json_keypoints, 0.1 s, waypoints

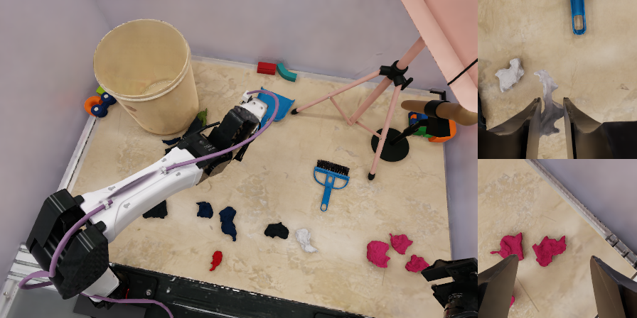R 172 -460 144, 60 -60 -53, -71 -70 0, 73. L 421 71 96, 65 -14 -75, -33 -94 -11, 21. Camera 147 10 755, 32 6 -94, 19 -98 0
{"right": {"points": [100.6, -387.1, 207.4, 205.1, -426.9, 143.9, 139.3, -492.2, 144.1]}, "left": {"points": [342.7, 87.4, 185.8, 413.9, 51.2, 93.9, 427.5, 89.9, 98.5]}}

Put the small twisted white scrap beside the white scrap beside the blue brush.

{"right": {"points": [91.9, -384.9, 224.2, 194.8, -422.7, 156.7, 128.2, -488.3, 156.6]}, "left": {"points": [303.9, 64.6, 214.8, 382.1, 19.3, 133.7, 396.1, 53.3, 136.6]}}
